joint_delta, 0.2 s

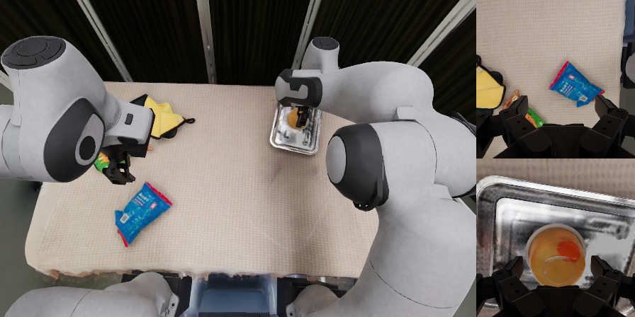R joints 2 41 2 -99 -2 136 51, 648 -202 33, -7 0 -100, -100 1 7, 85. L joints -1 -40 0 -153 0 111 45, 324 247 313, -3 0 -100, -100 1 3, 85. Camera 122 -9 874, 37 2 -93, 7 -100 0

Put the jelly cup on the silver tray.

R498441502487503455499501
